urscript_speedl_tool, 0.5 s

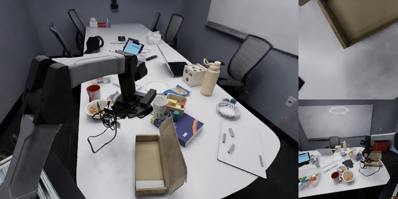R -98 432 491, 8 100 3, -41 6 -91, 43. Camera 632, 2 59 80, 100 -4 0

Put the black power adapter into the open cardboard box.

speedl(in_tool([0.225, 0.029, -0.050, -0.04, 0.04, 1.21]), a=5)
rq_move(255)
